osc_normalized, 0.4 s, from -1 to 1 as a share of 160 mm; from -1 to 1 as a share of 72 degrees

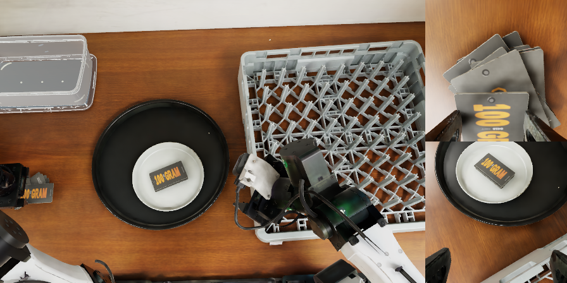R 201 -69 192, 30 60 -74, 89 -46 -1, 78. L 248 479 35, 1 0 -100, 100 2 1, 48. Camera 23 -7 900, 37 1 -93, -3 -100 -2

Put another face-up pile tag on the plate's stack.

[0.000, 0.000, 0.000, 0.000, 0.000, 0.000, -0.68, 0.296, -0.448, 0.144, 0.063, -0.024, -0.452, 0.05]
